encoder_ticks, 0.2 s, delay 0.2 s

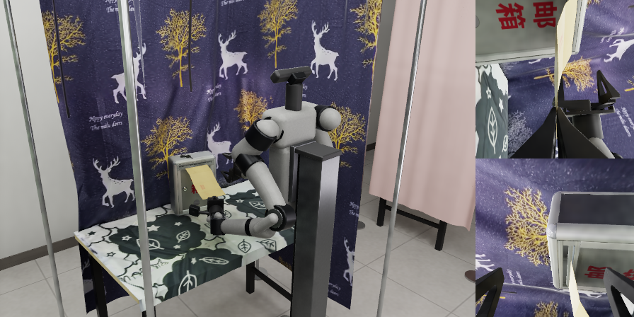R joints 7 38 -58 -122 99 -50 -15, 424 -19 268, 98 17 11, 11 2 -99, 89. L joints 56 19 18 -130 84 42 -37, 302 129 178, 82 -54 17, -17 5 98, 1. Camera -1025 1100 959, 72 -60 -34, -64 -77 0
2123,2475,1390,654,3180,1482,1879,89,2687,2261,2255,574,3004,2528,1626,1

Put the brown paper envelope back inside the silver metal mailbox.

2123,2475,1390,654,3180,1482,1879,90,2682,2259,2252,568,3011,2529,1638,0
